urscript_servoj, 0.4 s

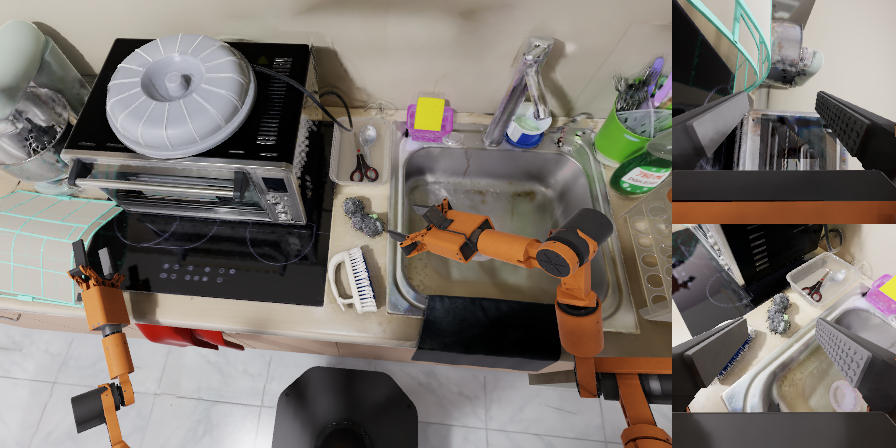R joints 141 -74 -111 -101 52 96 -8, 513 -97 309, 45 55 -70, 77 -64 0, 70. L joints -63 -110 63 -121 -145 9 52, 426 581 264, 87 48 10, -15 6 99, 71. Camera 176 -14 1037, 40 7 -91, 9 -100 -4
servoj([2.4686, -1.2997, -1.9384, -1.7612, 0.9087, 1.6733, -0.1385]) # right
rq_move(8) # right
servoj([-1.1047, -1.9277, 1.0986, -2.1199, -2.5245, 0.1522, 0.9016]) # left
rq_move(6) # left

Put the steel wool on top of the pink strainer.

halt
